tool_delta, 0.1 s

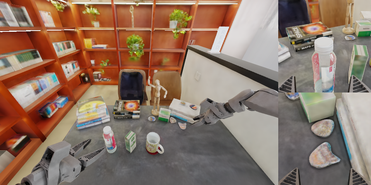R 381 568 485, -37 87 34, 67 0 74, 79. L -203 478 269, 36 50 79, 91 0 -42, 85. Base. Camera 649, 0 55 84, 100 0 0

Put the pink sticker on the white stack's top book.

R496499509500499500501 L500500500500500500501 B500500500
